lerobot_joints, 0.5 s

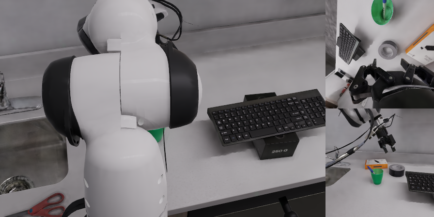R joints -13 17 1 -101 -30 119 50, 623 -229 167, -2 -44 -90, 73 60 -32, 82. Camera -194 11 874, 66 -19 -72, -27 -96 1
{"j1.pos": -12.7, "j2.pos": 16.9, "j3.pos": 0.8, "j4.pos": -100.6, "j5.pos": -30.1, "j6.pos": 119.0, "j7.pos": 49.9, "grip.pos": 100}

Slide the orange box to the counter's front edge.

{"j1.pos": -15.0, "j2.pos": 37.2, "j3.pos": 2.0, "j4.pos": -76.0, "j5.pos": -14.2, "j6.pos": 116.4, "j7.pos": 53.0, "grip.pos": 100}
